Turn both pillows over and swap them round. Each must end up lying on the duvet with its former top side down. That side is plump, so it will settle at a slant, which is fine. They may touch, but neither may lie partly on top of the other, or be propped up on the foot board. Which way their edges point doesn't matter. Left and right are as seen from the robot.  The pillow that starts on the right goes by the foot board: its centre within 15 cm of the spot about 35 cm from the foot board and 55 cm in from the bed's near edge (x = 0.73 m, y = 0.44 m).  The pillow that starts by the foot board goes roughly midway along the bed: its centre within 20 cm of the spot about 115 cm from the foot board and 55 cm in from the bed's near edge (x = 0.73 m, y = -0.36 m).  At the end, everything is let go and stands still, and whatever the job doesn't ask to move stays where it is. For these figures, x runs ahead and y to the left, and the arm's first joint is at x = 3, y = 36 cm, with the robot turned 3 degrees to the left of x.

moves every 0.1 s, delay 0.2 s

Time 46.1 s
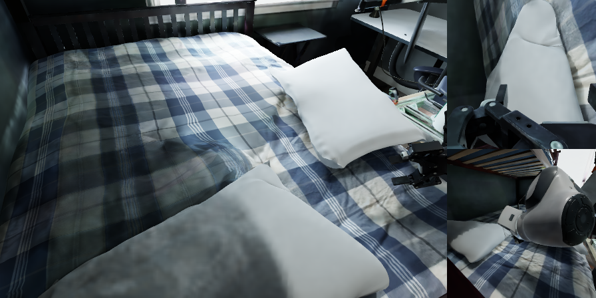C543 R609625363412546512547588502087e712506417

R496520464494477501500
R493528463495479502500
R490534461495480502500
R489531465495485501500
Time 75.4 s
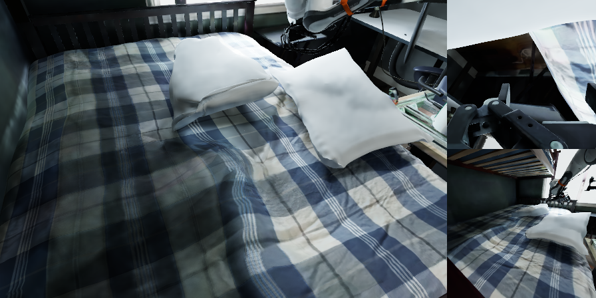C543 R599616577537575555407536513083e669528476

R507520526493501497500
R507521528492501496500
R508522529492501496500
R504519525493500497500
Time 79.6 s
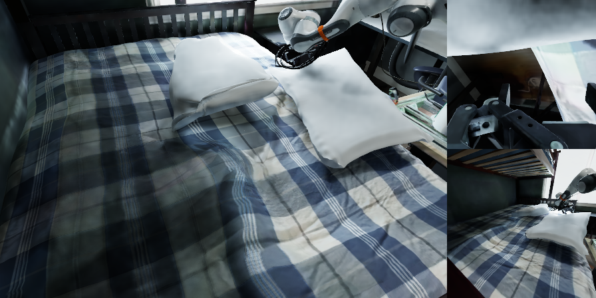C543 R612653601547579539413548508083e664560497

R524496461500506501500
R531491457500507502500
R539492450500509502500
R543494445499510502500
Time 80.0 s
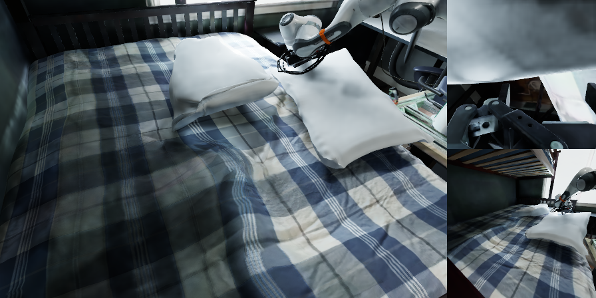C543 R614657596547579539412547510083e663556494

R539496449499509501500
R538497447499509501500e511451472
R539498445499509502500
R536498448499508502500
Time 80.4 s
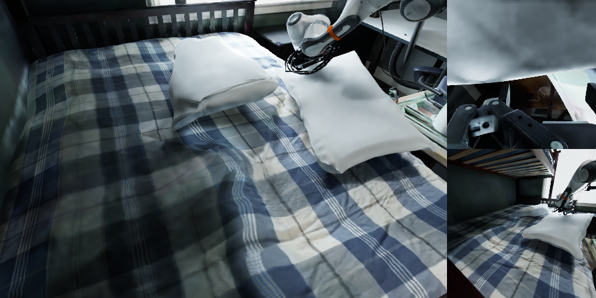C543 R622655587549580536413546516083e664545488

R536499444498509502500
R537500441498510503500
R533501446498509503500
R533501443498508503500
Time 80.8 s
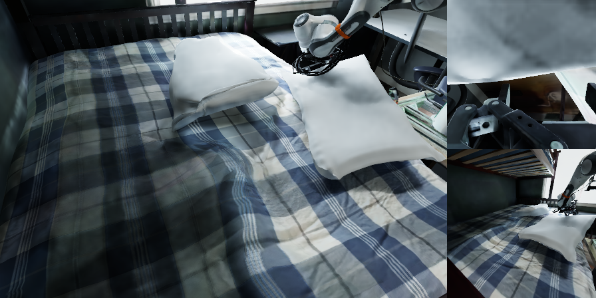C543 R630655578551580533414546522083e666536483

R534501440498509503500
R529502447499507502500
R529502445499508502500
R529502444499508503500
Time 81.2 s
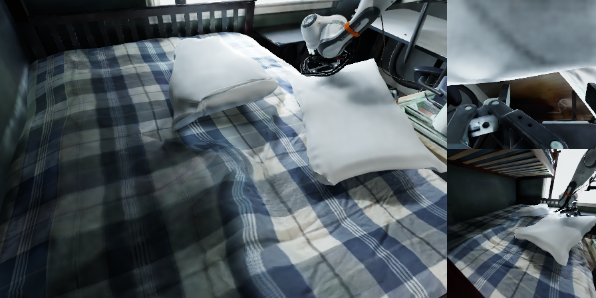C543 R638654569552580529415544528083e669529479

R525492456501507505500
R521483469503506507500
R518471476506506510500
R517462480510507513500
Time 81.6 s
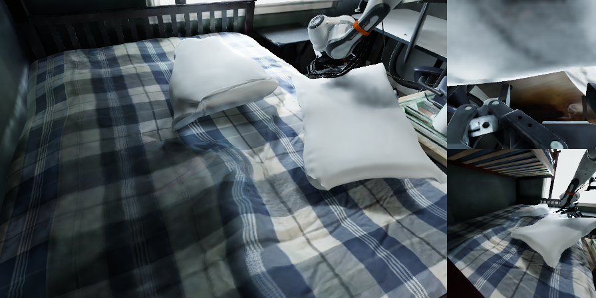C543 R644654561552581527416542534083e673523475

R517455478512507517500
R518453475513508519500
R523455470511508521500
R528458466509509521500
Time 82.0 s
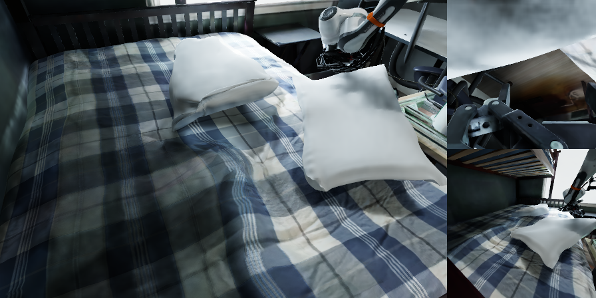C543 R647644560545583533415528544083e681514471

R536463462505509521500
R542467459501510521500
R545475457496509520500
R545480456492508519500
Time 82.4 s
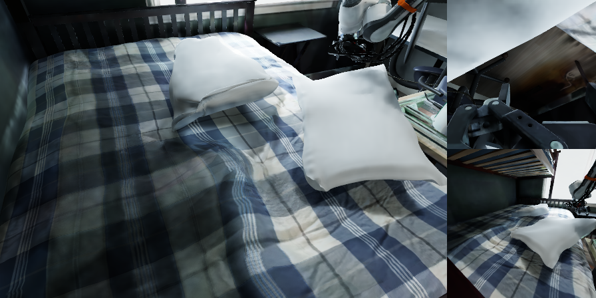C543 R655632557535585540417508554083e699502468

R540484459491507516500
R540486462490507514500
R540487465491507512500
R538488468492506510500e593508500
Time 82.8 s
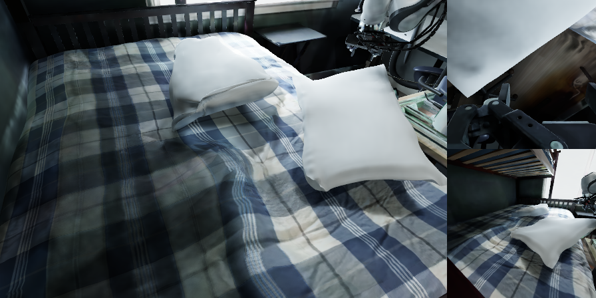C543 R668627550525591532422500562083e724496470

R528490473494504508500e575509499
R523492475494503507500
R520494478494503506500
R520495481495502504500
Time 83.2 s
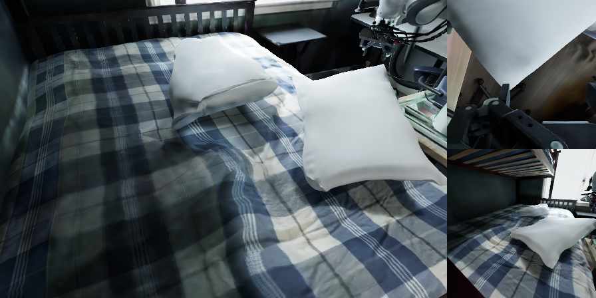C543 R678625545520595523427499568083e743496471

R518496483495501503500
R516496485496501503500
R513496486496500503500
R512496487497500503500
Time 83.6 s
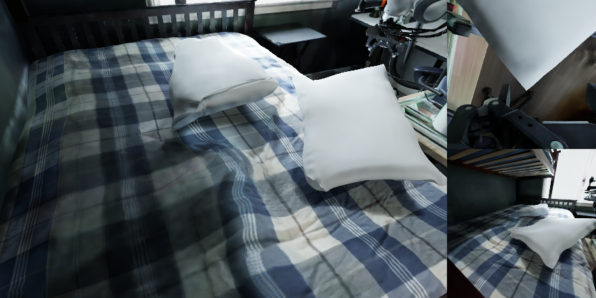C543 R683625542518597518429500571083e752497470

R512496487496500503500
R512496487496500502500
R510496487497500502500
R507497488498500502500
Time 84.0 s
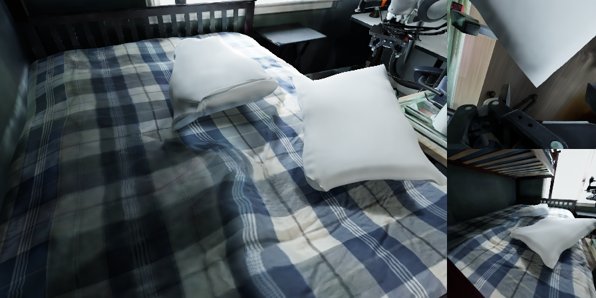C543 R686625540516598515431501572083e756498469

R504497489
R503497490
R503497491
R503497491
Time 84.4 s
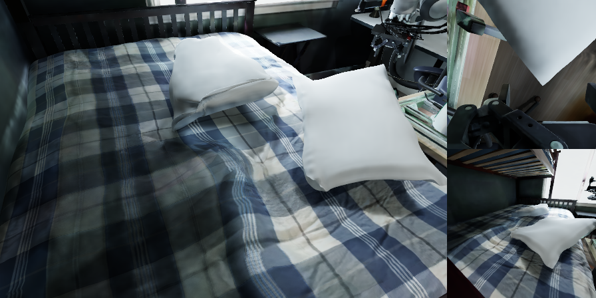C543 R687625540516598514431501573083e759499469

R502497493
R501497495
R501497498
hold
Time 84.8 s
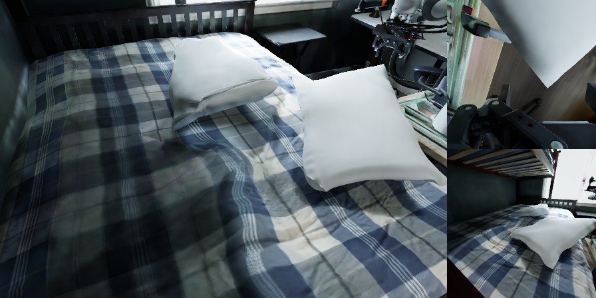C543 R688625538515598512431501573083e761500468

hold
R501501502
R500501502
R500501502
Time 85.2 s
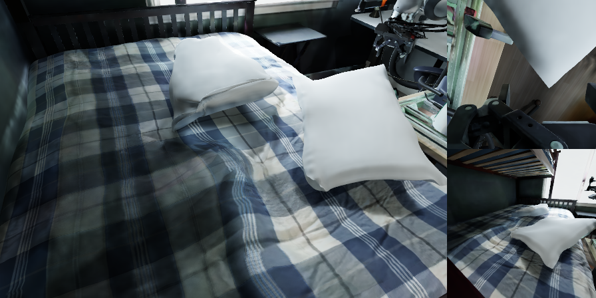C543 R688624537514598512431501572083e763501468

hold
hold
hold
hold
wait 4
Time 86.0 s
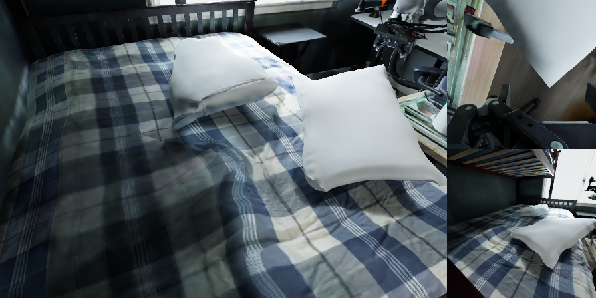C543 R688624537514598513431501572083e763501468

R499499502
R498499501
hold
hold
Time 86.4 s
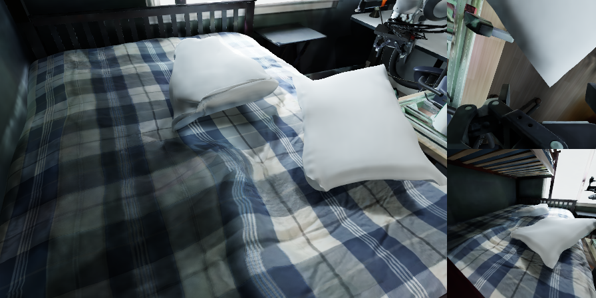C543 R688624537515598513431501572083e762500468

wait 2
R499507509497500499500
R499514519495500498500
R498525522494500497500
R498532522494500496500
R497538516496499496500
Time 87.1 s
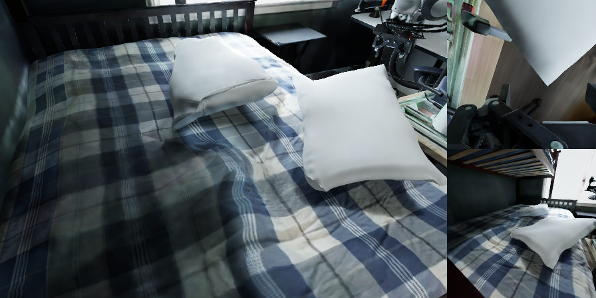C543 R688626539515598511431503572083e759500470

R496540512498499496500
R495538506499499497500
R494535501500499497500
R492528496501498497500
